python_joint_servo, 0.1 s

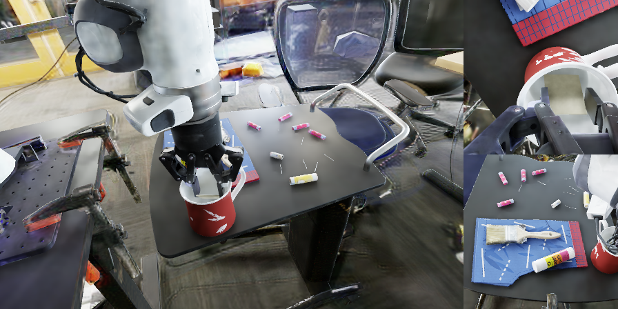R joints -1 27 -6 -149 37 176 70, 385 -103 76, -1 0 -100, 92 -40 -1, 41. Camera 355 -441 414, 18 77 -61, 95 -30 -9
arm.servo_j([-0.013, 0.476, -0.108, -2.604, 0.641, 3.080, 1.221])
arm.gripper.move(0.041)

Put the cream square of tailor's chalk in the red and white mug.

arm.servo_j([-0.013, 0.472, -0.109, -2.608, 0.641, 3.080, 1.220])
arm.gripper.move(0.056)
